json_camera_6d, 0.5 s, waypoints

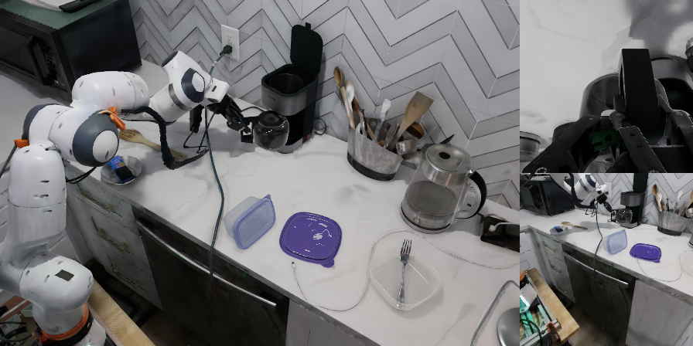R -47 -156 1486, 63 51 59, -11 -69 71, 27. Camera 1055, 0 -71 -70
{"arm": {"position": [-0.047, -0.156, 1.486], "rotation": [-0.772, 0.508, 0.381, -0.106, -0.695, 0.711], "gripper": 0.027}}

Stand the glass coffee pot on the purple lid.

{"arm": {"position": [0.016, -0.055, 1.377], "rotation": [-0.649, 0.173, 0.741, 0.529, -0.597, 0.603], "gripper": 0.000}}
